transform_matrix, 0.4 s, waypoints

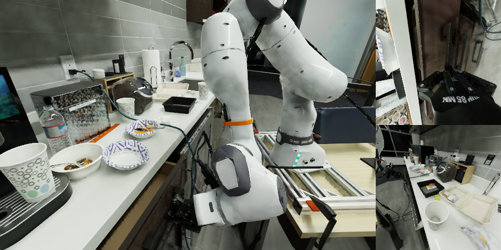R 479 247 -116, 74 -30 -60, -57 21 -80, 12. Camera 426 613 377, -1 -90 -43, -100 1 0
matrix: -0.369 -0.566 0.737 0.479 -0.929 0.212 -0.303 0.247 0.015 -0.796 -0.605 -0.116; gripper: 0.012

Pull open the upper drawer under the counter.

matrix: -0.359 -0.580 0.731 0.387 -0.933 0.220 -0.283 0.286 0.004 -0.784 -0.620 -0.119; gripper: 0.000
